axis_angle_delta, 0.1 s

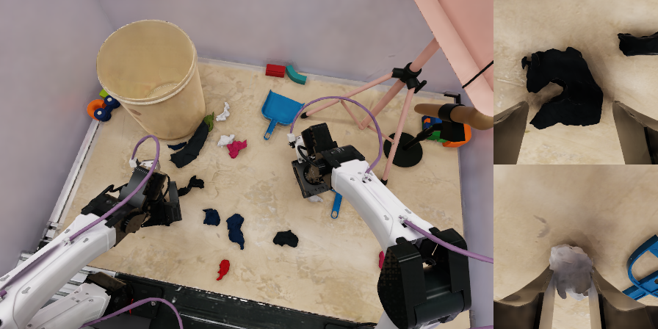R 357 -130 15, 15 8 -99, 50 -87 1, 29. L 212 266 24, 30 12 -95, 33 -94 -1, 83. Camera 147 10 755, 32 6 -94, 19 -98 0

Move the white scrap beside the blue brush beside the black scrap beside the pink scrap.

right position: -0.2 0.0 1.0; rotation: 0.06 1.00 0.00 0.4; gripper: 2.5
left position: -0.1 0.0 0.7; gripper: 8.4
